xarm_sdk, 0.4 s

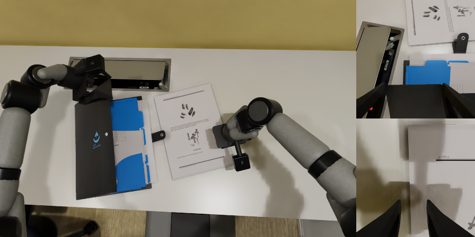R 430 -109 33, 0 -1 -100, -28 96 -1, 29. L 542 261 172, 12 -62 -77, -98 -19 0, 65. Camera 259 10 801, 29 6 -95, 5 -100 -5
right.set_servo_cartesian([430.1, -108.9, 32.5, -179.7, 0.1, -163.7])
right.set_gripper_position(278)
left.set_servo_cartesian([542.4, 261.1, 171.9, 179.7, -39.2, -78.7])
left.set_gripper_position(618)

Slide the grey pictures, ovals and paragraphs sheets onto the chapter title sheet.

right.set_servo_cartesian([428.4, -107.8, 31.7, -180.3, -0.3, -163.7])
right.set_gripper_position(301)
left.set_servo_cartesian([542.5, 261.2, 171.9, 179.7, -39.3, -78.6])
left.set_gripper_position(517)
